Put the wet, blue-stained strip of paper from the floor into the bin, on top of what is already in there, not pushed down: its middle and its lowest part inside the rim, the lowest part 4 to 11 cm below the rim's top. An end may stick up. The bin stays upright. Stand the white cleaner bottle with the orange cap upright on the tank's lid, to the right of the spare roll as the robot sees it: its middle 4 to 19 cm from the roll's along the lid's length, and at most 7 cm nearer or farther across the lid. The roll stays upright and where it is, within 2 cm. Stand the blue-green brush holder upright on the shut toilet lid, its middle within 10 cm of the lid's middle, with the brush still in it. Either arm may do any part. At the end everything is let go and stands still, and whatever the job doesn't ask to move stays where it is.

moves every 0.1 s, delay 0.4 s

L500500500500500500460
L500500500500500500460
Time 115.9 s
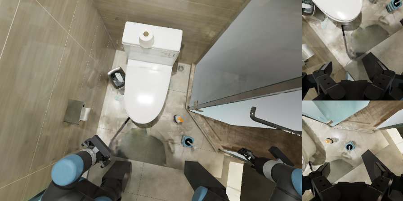C583 R618687199500600500567500425085 L442685210502600500570499428085

L500500500500500500460
L500500500500500500464
L500500500500500500480
L500500500500500500488
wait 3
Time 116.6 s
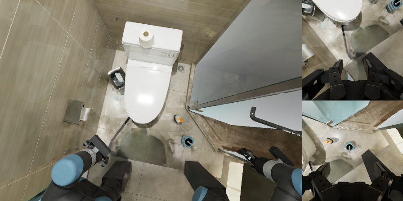C583 R618687199500600500567500425085 L442685210502600500570499428039

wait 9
L501502502
L503507508
L505515518500499499500
L507525528
L508535535499498499500
L507544541499498499500
L505553544499497498500
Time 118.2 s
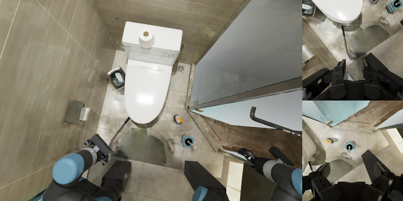C583 R618687199500600500567500425085 L442686212503600501570499428032

L502562547499497498500
L499571546499497498500
L494579543499497498500
L489585538499497498500
L484590532499497498500
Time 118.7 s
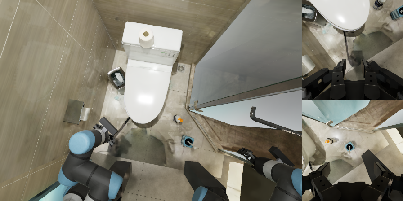C583 R618687199500600500567500425085 L446704231505600501572497431032

L479593525499497498500
L476594516499497498500
L473593507499497498500
L472591498500497497500
L471586490500496497500
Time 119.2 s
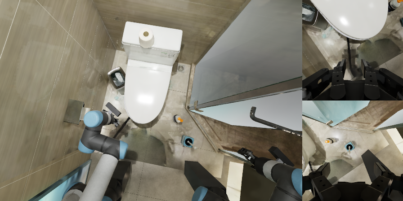C583 R618687199500600500567500425085 L442741250509600501575494434032

L472580483500496498500
L473572478499497498500
L475564475499498498500
L478555474500498498500
L482546474
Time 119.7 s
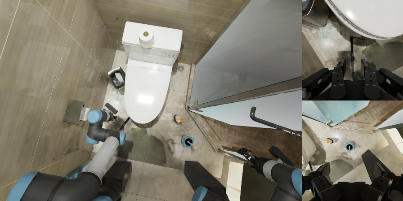C583 R618687199500600500567500425085 L430781252513599503578491438032

L486537476500498499500
L490527481
L494516487
L497507493
L499503495
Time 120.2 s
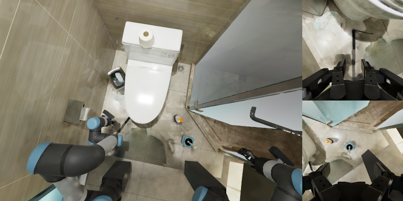C583 R618687199500600500567500425085 L420807242515599504580490441032

L499502496
L500502497
L500502497
L500501497
L500501498
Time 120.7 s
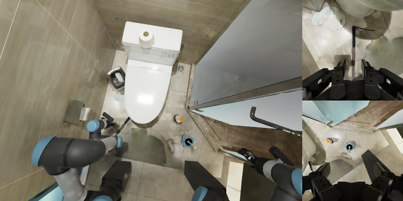C583 R618687199500600500567500425085 L418812239516599504581490442032

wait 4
L499503503501499501500
L499513514503496502500
L498527528506492505500
L497541541510487507500
L497551548513483508500
L498559550517479507500
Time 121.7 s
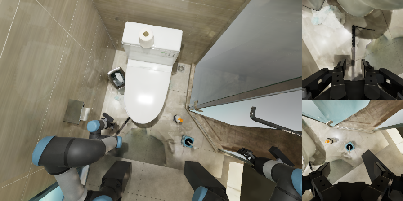C583 R618687199500600500567500425085 L417814239515599505581490442032

L499564546519477506500
L499565537522475504500
L498563526523475502500
L497558514524476499500
L495552503523477497500
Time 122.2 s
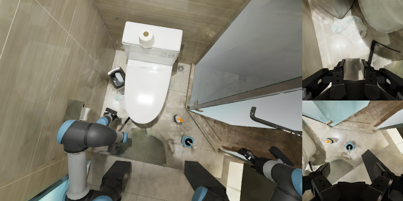C583 R618687199500600500567500425085 L416835258501597526593508464032

L493543493521479495500
L493534488518483495500
L493524487514487495500
L496514490509492497500
L498506495504496498500
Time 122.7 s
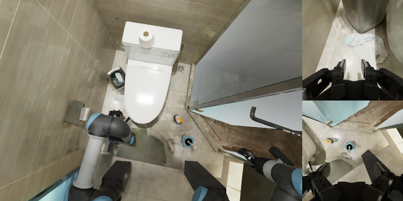C583 R618687199500600500567500425085 L415861267485581556599514507032

hold
hold
hold
hold
L499503503
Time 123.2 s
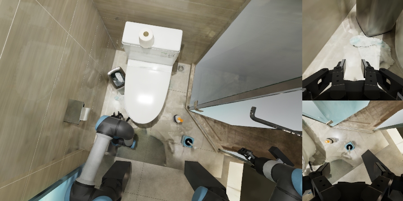C583 R618687199500600500567500425085 L413870263479572566597506524032

L498512511
L497525522499500499500
L494536533498499499500
L491543541498499498500
L487544547498498498500
L484543550498498497500
L481538551498498498500
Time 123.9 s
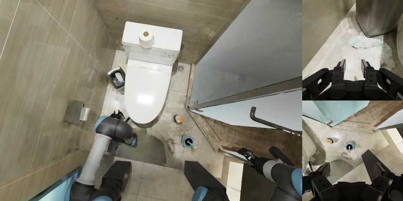C583 R618687199500600500567500425085 L412875268480573566597505524032

L479532549498499498500
L478524544498499498500
L479518537498499498500
L483512527499499498500
L489507516
